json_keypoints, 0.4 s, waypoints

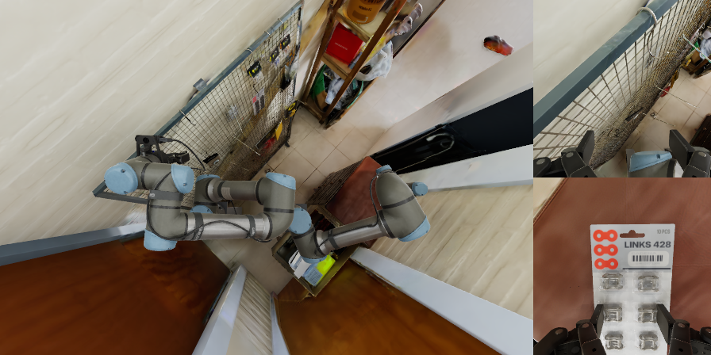R 186 -886 216, 2 -1 -100, -6 100 -1, 64. L 259 285 811, 47 0 -88, 0 -100 0, 88. Camera 64 -77 1578, 14 0 -99, 3 -100 0
{"right": {"points": [183.0, -884.8, 335.5, 188.0, -928.4, 216.1, 183.3, -844.2, 214.9]}, "left": {"points": [202.4, 285.0, 916.9, 259.0, 231.4, 811.0, 259.0, 339.0, 811.2]}}

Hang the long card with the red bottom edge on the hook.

{"right": {"points": [188.4, -875.1, 375.1, 193.8, -909.9, 255.8, 186.3, -844.9, 254.4]}}
